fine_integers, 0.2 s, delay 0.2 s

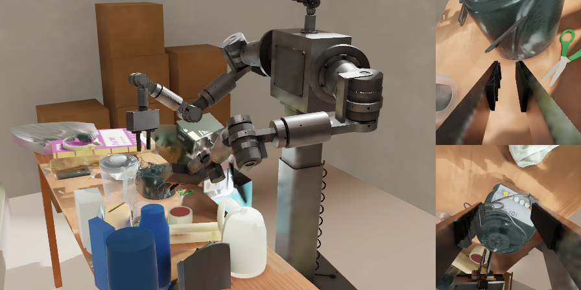R 579 -278 182, 7 17 -98, -81 -57 -15, 52. L 525 -44 81, 35 -64 -69, -93 -18 -31, 16. Camera 941 1677 911, -32 -88 -34, -94 34 0
57858,-27786,18233,-26327,13472,266,5199,52497,-4388,8146,19535,-18360,11032,1596

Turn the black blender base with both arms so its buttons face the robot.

63775,-31750,13846,-26859,7626,342,1625,45485,-10142,6464,18684,-20648,10420,1671
